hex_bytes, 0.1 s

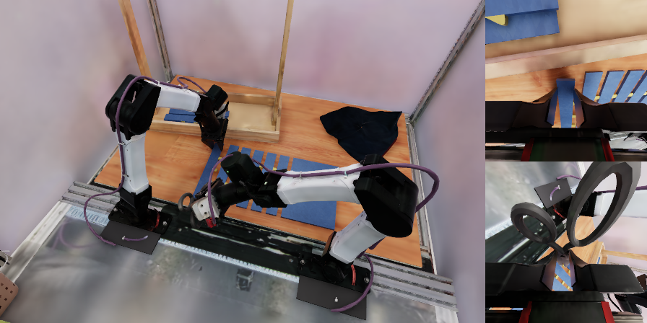R -122 680 423, -88 48 -1, -40 -71 58, 26. L -99 790 734, 21 94 27, 96 -14 -25, 35. Camera 810, 0 77 64, 100 0 0

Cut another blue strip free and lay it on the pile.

7FB8027F9800800800FFF8037F47E37CF83A7EBC7F
